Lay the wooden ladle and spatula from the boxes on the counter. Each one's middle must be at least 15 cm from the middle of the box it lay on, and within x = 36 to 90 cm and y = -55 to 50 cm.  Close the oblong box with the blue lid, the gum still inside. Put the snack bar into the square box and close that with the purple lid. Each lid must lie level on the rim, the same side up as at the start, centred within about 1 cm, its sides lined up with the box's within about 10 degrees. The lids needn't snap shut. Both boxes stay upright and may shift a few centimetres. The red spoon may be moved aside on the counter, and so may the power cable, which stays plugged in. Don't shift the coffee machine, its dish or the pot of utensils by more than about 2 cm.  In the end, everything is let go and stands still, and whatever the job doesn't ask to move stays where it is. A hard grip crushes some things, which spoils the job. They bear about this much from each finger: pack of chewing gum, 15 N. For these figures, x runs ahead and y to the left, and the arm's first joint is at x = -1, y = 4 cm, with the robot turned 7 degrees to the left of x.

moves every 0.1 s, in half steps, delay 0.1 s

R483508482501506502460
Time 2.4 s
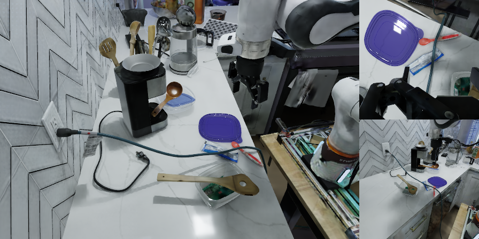C541 R551616403509599508544504410088e665542410

R465518464499512502460
R446526447497518505460
R432530434497522505466
R427528431497522505476
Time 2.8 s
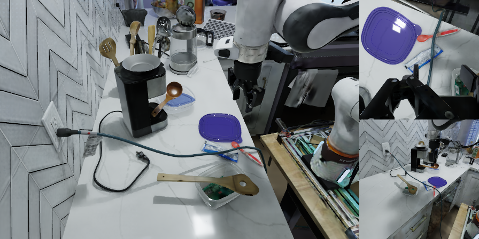C541 R549618399508599508540504409059e662542409

R422526430497524505486
R422524430497524505500
R422524430495524505500
R422524430495524505500
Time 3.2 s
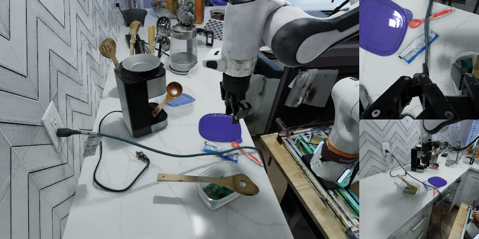C541 R540623390507600506531504405040e653541407

R422524430495524505500
R422524430497524505500
R422524430497524505500
R424524428495524505500
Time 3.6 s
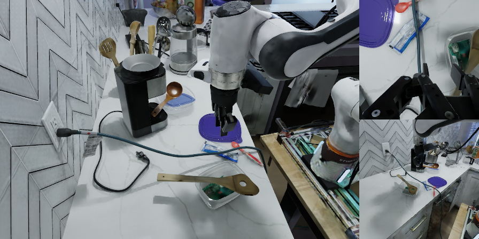C541 R531627382506600505521503402040e644542404

R424524428495524505500
R424524428495524505500
R422524430495526505500
R425524432495524505500
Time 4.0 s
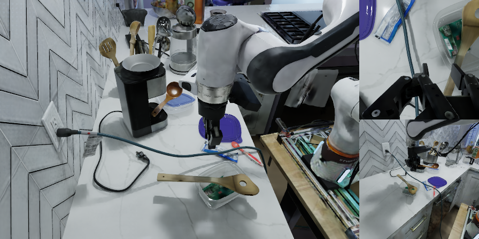C541 R522631373504600503510503401040e635544401

R433522438495522505500
R441518446497518505500
R456510460497514503500
R461506465497512503500
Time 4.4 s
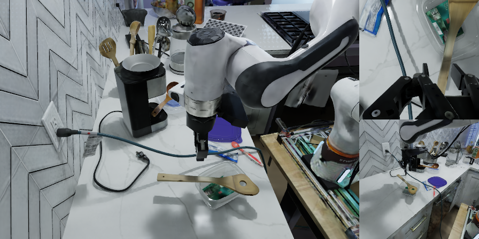C541 R515635365502600502501502400040e627546398

R467502470497510503500
R469502471497510503500
R471502471497510503500
R471504471497508503500
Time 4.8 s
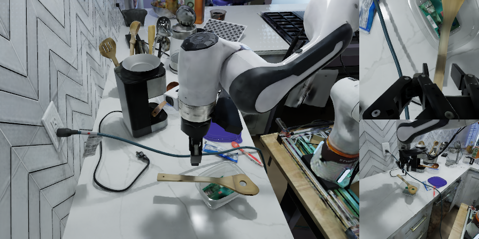C541 R511636363502600502497502400040e623548397

R474504472497508503500
R474504472497508503500
R477504475497508503500
R480502479497506503500
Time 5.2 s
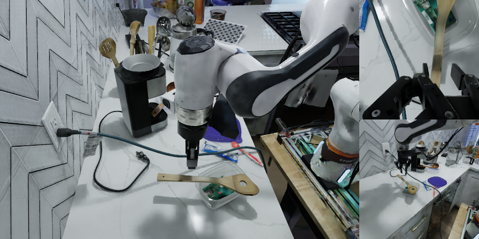C541 R509637361502600501495501400040e621549396

R483500482497504503500
R486498485
R488496487
R490496486
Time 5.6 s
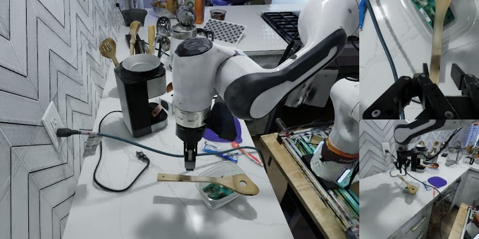C541 R508638360501600501494501400040e620550396

R490496486
R492498488
R493500491
R497502497
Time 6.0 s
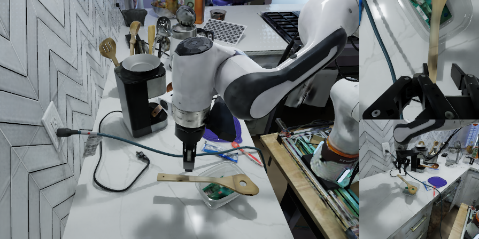C541 R507637359500600500493500400040e620550396

hold
hold
hold
hold
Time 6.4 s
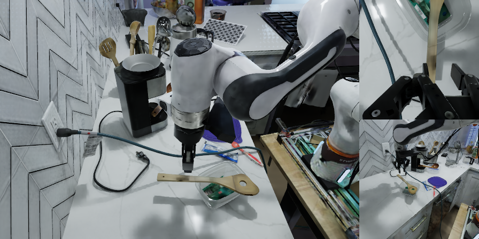C541 R507638358500600500493500400040e620550396

hold
R523498500
R548498499
R564498499
R577498501
R576496504
R562496508
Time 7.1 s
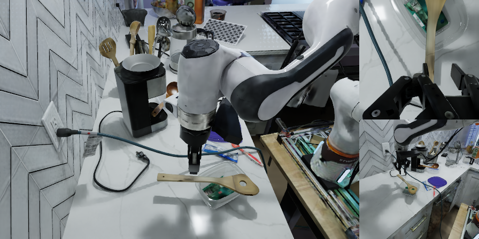C541 R512638357501600500493500400040e623548396

R554498508
R548500507
R545502506
R545502506
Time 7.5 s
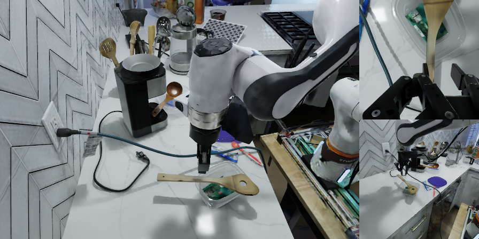C541 R517637357501600500493500400040e628546397

R543502505
R543500505
R541500505
R535500505
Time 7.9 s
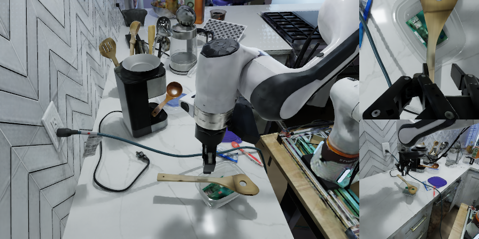C541 R520637357501600500493500400040e630545398

R529500507
R522500506
R521500507
R518502505
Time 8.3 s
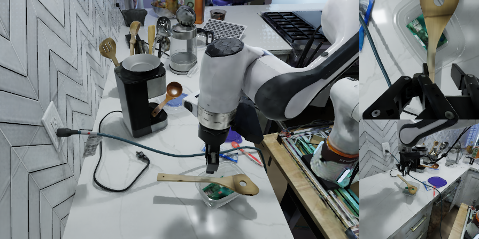C541 R522637357501600500493500400040e632545398

R518502505
R518500505
R513498503
R509498502
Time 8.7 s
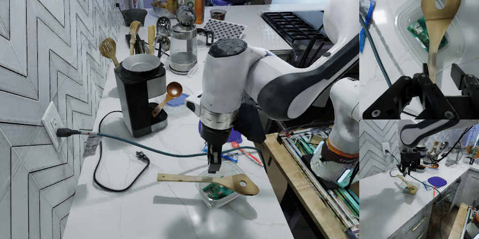C541 R523638358501600500493500400040e633544399

hold
hold
R496502499
R496502499
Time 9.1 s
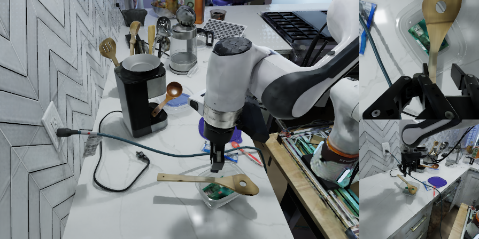C541 R525637358500600500493500400040e635544399

R496502499
R496502499
R496502499
R496502499
R496502499
R496502499
R496526499
R496550499
R496570499
R500584500
R502584501
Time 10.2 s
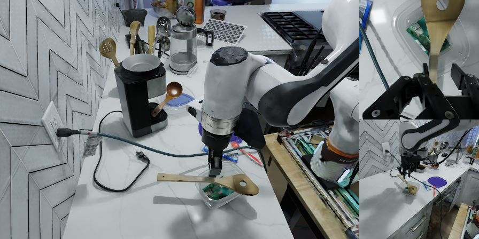C541 R524644357500600500493500400040e633545398

R502578501
R505552503
R505528503
R505508503
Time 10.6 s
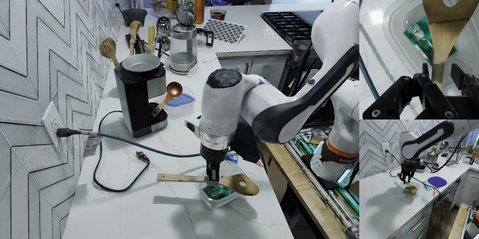C541 R524655357501600499493500400040e629546397

R503498503501500502460
R503496503501500502460
R505496503502500501463
R505496503502500499474
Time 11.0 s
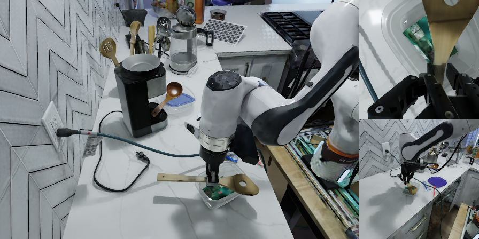C541 R523656357501600499493499400023e628546397

R505496503502500499482
R505496505502500499482
R504496505502500499482
R504498505
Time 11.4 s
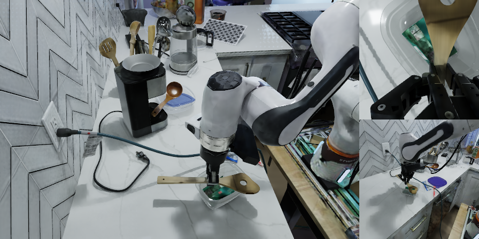C541 R524656357500600499492499400019e629546397

R503498503
R501500504
hold
hold
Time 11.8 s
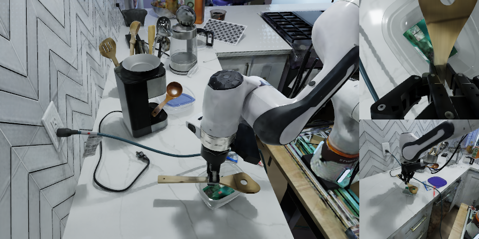C541 R524655357500600500492500400019e629546397

hold
R501462502
R501424502
R500426500
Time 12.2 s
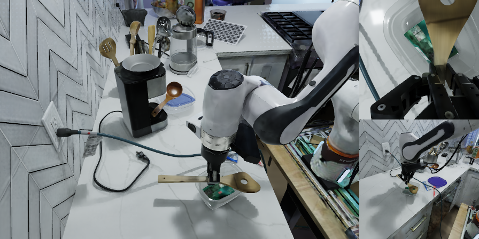C541 R524654358501600500492500400019e630546397

R496442499
R495470497
R495492497
R493500496
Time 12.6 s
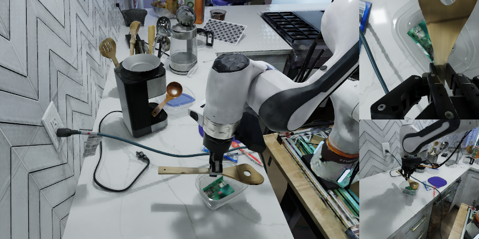C541 R525646358500600500492500400019e633544399

R493502496
R493502496
R493502496
R493502496
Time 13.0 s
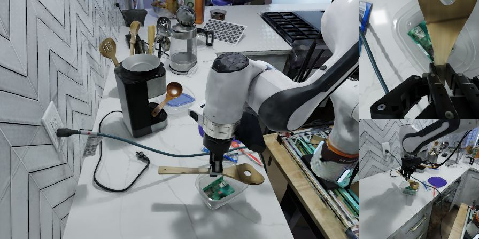C541 R525646358500600500492500400019e633545398

R495500495
R497500497
hold
hold
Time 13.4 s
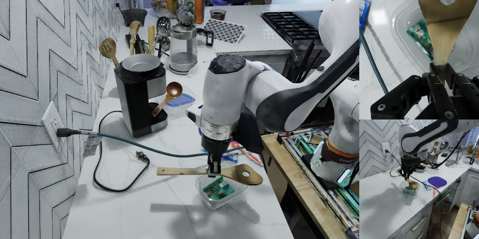C541 R524646358501600500492500400019e631545398

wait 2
R491504475498504501490
R478508452498510501490
R468512430498514501490
R460518416498518501490
R457520412498518501490
